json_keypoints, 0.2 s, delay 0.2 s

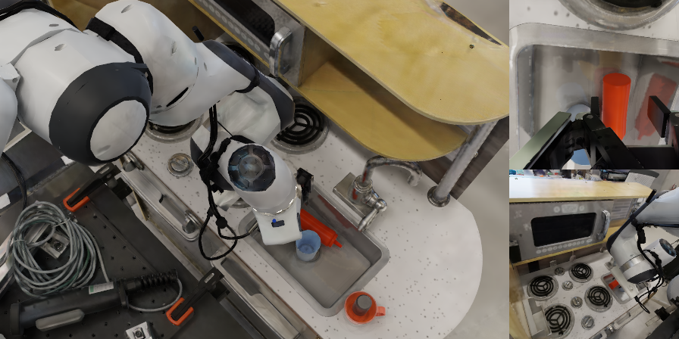R 584 -80 15, 30 -2 -96, 94 19 29, 50. Camera 229 -361 1155, 29 32 -90, 74 -67 0
{"arm": {"points": [548.5, -78.3, 129.3, 551.2, -86.9, 4.6, 616.9, -73.5, 24.8]}}

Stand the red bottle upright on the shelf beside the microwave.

{"arm": {"points": [557.0, -80.8, 110.0, 560.0, -92.2, -14.3, 625.5, -79.2, 5.5]}}
